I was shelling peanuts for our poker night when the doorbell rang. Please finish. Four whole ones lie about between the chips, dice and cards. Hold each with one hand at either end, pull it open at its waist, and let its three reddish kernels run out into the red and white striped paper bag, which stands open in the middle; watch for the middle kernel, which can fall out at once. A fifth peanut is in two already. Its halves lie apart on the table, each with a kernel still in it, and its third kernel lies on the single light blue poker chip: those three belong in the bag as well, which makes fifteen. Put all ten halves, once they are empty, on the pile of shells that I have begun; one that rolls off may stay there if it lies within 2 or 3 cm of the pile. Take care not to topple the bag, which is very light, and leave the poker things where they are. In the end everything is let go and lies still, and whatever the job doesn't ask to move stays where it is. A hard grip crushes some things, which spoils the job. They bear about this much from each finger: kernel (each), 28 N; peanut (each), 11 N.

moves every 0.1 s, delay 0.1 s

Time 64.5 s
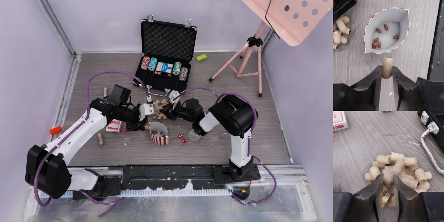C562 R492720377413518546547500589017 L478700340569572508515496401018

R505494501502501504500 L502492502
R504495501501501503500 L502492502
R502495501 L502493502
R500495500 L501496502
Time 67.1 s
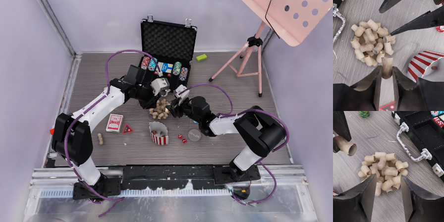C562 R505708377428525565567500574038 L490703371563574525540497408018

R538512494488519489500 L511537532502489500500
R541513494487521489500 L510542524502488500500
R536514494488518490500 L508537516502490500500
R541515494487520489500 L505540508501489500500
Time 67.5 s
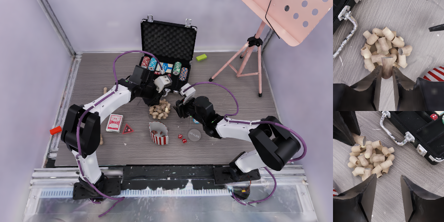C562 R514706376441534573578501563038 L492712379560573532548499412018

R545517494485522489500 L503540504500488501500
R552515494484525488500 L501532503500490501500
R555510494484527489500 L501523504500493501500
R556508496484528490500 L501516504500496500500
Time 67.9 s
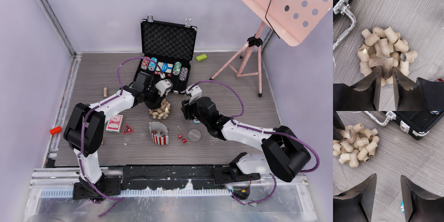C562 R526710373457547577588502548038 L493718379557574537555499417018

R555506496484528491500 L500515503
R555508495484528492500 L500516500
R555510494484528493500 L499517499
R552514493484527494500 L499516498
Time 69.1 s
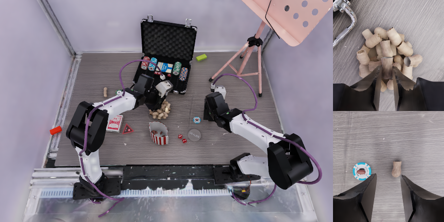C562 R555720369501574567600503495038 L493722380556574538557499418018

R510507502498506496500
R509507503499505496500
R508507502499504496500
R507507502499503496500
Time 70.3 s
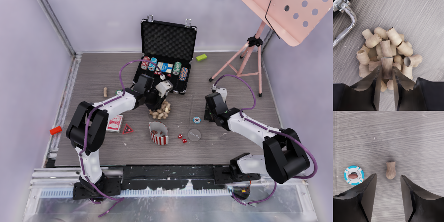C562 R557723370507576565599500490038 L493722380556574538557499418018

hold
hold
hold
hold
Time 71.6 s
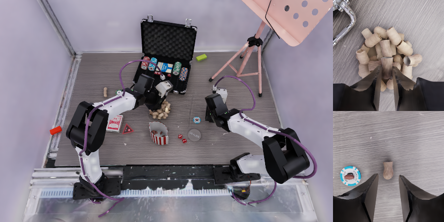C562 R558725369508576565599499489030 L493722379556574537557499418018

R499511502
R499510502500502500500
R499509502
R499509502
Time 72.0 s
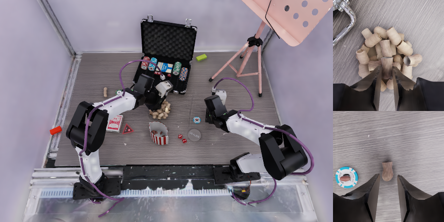C562 R559728369509576564599498488028 L493722379556574537557499418018

R499510502
R498510502
R498510502501502500500
R498508502
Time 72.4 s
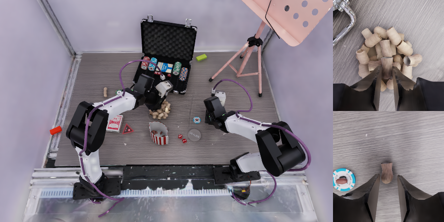C562 R559732369509576564599498488028 L493722379556574537557499418018

R498505502
R497502502
R497501502
R497501501
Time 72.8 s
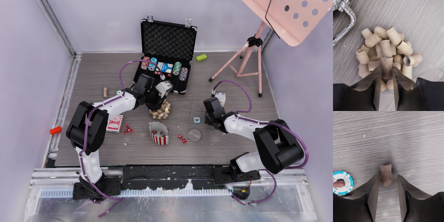C562 R559732370510576564599498487028 L493722379556574537557499418018

R497501500
R498501499
hold
hold
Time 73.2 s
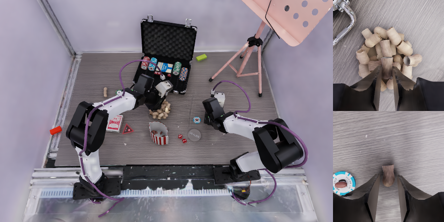C562 R558733370510576565599498486028 L493722379556574538557499418018

hold
R500500500500500500495 L500500500500500500514
R500500500500500500495 L500501500500500500512
R500500500500500500493 L500498500500500500509
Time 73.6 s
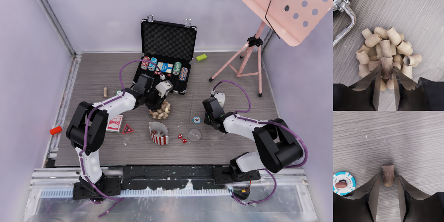C562 R558733370510576565599498486024 L493722379556574538557499418030

R500500500500500500493 L500496500
R500500500500500500493 L500486500
L500476501
L493471500501492500515
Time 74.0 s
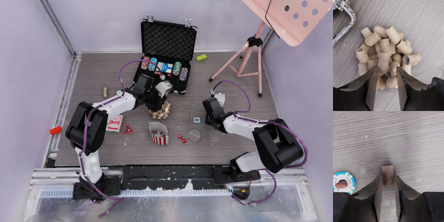C562 R558733370510576565599498486018 L492721378555575537557498418030

L487467502502485500515
L474471499502479500512
L463480494501477500500
L459494491498478501500
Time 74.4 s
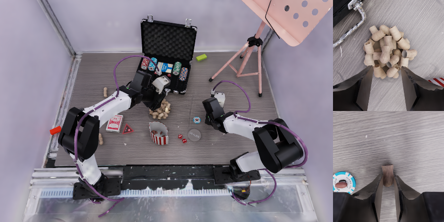C562 R558733370510576565599498486018 L489710377552572545566500425044

R500497500 L455500491497479502500
R500494500 L453500493498478502500
R500491500 L453500490499479502500
R498486499501497500500 L452500487499478502500
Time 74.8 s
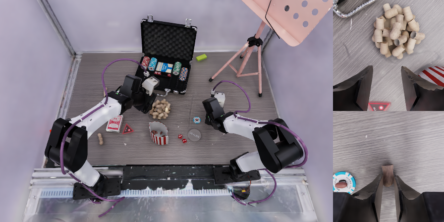C562 R558733370510576565599498486018 L477709372543574552578499438044

R496480498503493500500 L453499486500478501500
R494476499505490500500 L454501486499479502500
R491475499505487500500 L453503484499478502500
R489479495504485499500 L454504483498478502500
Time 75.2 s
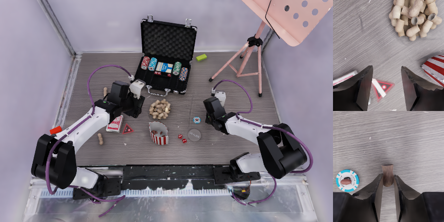C562 R557727370507572569599500490018 L464707366533573560588499452044

R488484492502484498500 L455506482498479502500
R486485490502483499500 L454507480498479502500
R486487489502483499500 L454508478498478502500
R486488489502483499500 L456509477497479502500
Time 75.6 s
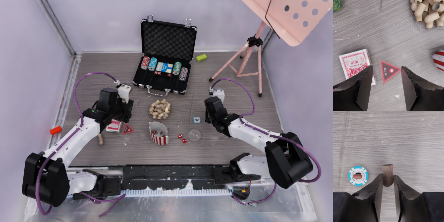C562 R554721370499568573600500501018 L453707359523573565595499468044

R484489489502482499500 L457510475497479502500
R483489489502482499500 L457511474497479502500
R483489489502482499500 L458514473497479502500
R482489488502482500500 L459516472496478502500
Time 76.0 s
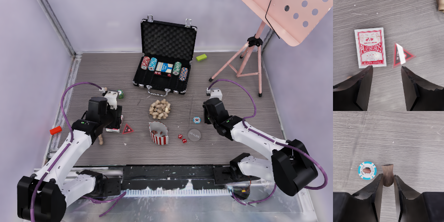C562 R550718368490565576599499514018 L442708351511572568599498485044

R482489488502482500500 L460518471496478502500
R482491488502482500500 L462520471496479502500
R480491487502480500500 L464526470496478502500
R479490486502479501500 L466530471496476502500
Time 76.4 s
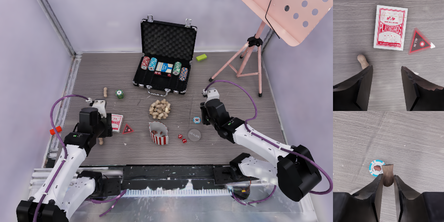C562 R545714366479562576596499527018 L432712342499572569600498503044

R481491488502481501500 L473528477496479502500
R478489487503479501500 L478527484496477502500
R475489486503477501500 L483526491497475501500
R471487485503474502500 L486520496497479502500
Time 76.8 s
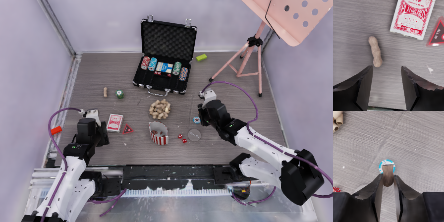C562 R540711364468560574591499541018 L427720336487574566598498521044

R470485485504473503500 L489512501499484502500
R468483485504472504500 L490502506501489502500
R466481485505471505500 L492499507502492502500
R464478485506470505500 L493500506501494503500
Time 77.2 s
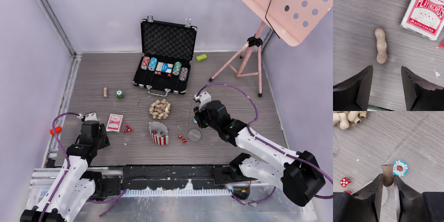C562 R533711360453559566581500558018 L426723335481576563595498530044

R463475486506470506500 L493500505500495503500
R461472487507469507500 L495500504500497503500
R460470489507469508500 L496498504
R459470488506468508500 L498496504
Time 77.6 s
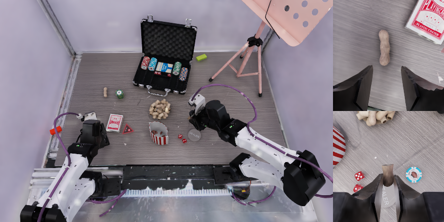C562 R526709356438557554566501575018 L424724335477576561594501534044

R460471487506467508500 L500497503
R460471486506467508500 L500498501
R460471485506466509500 L501498501
R461472484505466509500 L501498501
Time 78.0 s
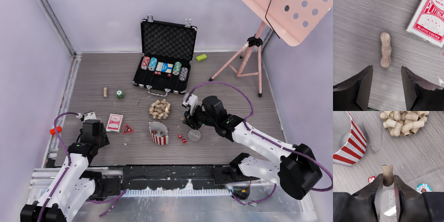C562 R517706353425555537546502589018 L424724336476575562594501535044

R461472483505466509500 L501498501
R462473482505465509500 L501498501
R463475480504465508500 L501498501
R465478478503465507500 L501498501
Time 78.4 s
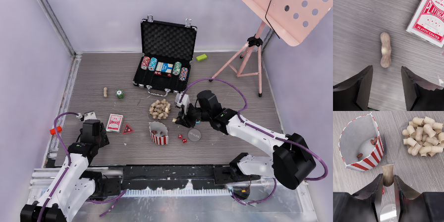C562 R507702351416551518522502598018 L424723336476575562594501535044

R470481478502467506500
R476484479501472506500
R481487480500474506500
R485489481499477505500
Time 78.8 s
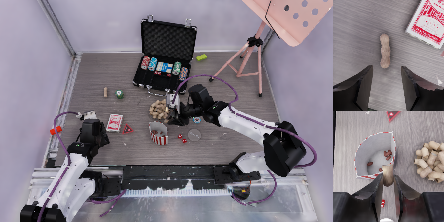C562 R500701348413549499500501600018 L424723336476575562594501535044

R486489482499478505500
R487489483499479505500
R489488484499482505500
R491490484499479505500
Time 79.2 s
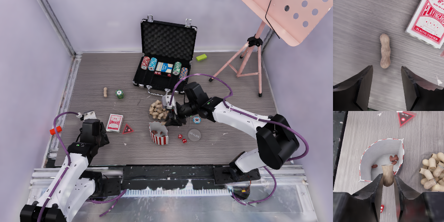C562 R497702346414549487486501599018 L424723336476575562594501535044

R493492485498475505500
R494492486498476505500
R497492486497481505500
R501490485497487506500
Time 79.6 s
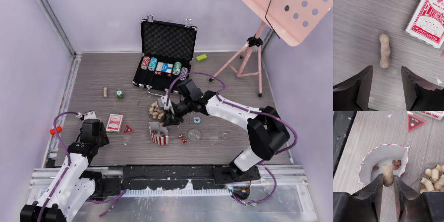C562 R494703345418550474470501595018 L424723336477575562594501534044

R502486487497491506500
R500485491497493506500
R500485492497494506500
R499484493496495506500
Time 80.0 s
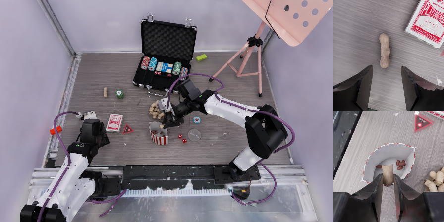C562 R495704343419550470466501594018 L424723336477575562594501534044

R498485494497495506500
R498488494497496505500
R499492496498498503500
R500496497
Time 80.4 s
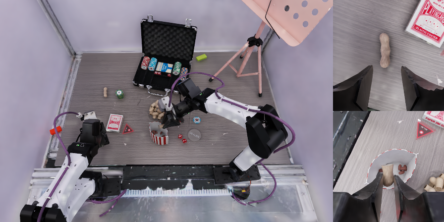C562 R494700342418546466462501593018 L424723336477575562594501534044

R500498499
hold
hold
hold
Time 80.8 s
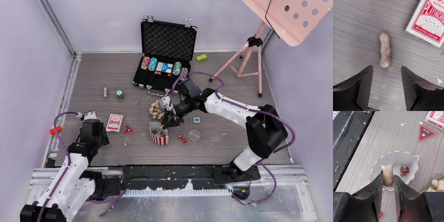C562 R494700341418545465462502592018 L424723336477575562594501534044

hold
R500500501482511491500
R500500501465521481500
R500500501449531473500
R501506501440536467500
R504513498434540463500
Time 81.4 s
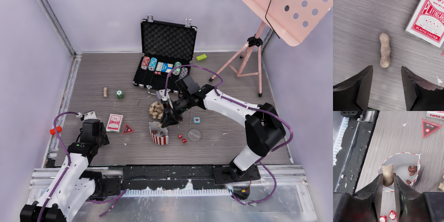C562 R493697342418545466483537591018 L424723336477575562594501534044

R505514498433542461500
R504512498433544461500
R503509500434546461500
R502509501436547461500
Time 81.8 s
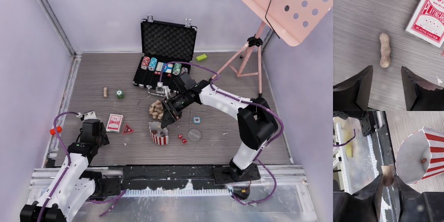C562 R494699342421551466531581550018 L424723336477575562594501534044

R501509502436548461500
R500509503437549462500
R500511503438551462500
R501513502438552462500
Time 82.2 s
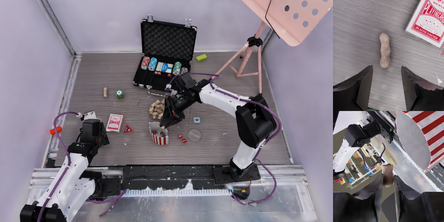C562 R495698342423556468563576481018 L424723336477575562594501534044

R503516500438553462500
R504513500439555463500
R504509501441556463500
R504508502458542472500
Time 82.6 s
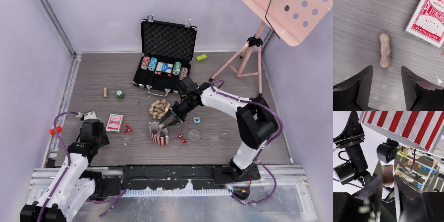C562 R495700341427562470555526421018 L424723336477575562594501534044

R504511502473528480500
R504515499501500493500
R504517496523478502500
R504516495541462509500
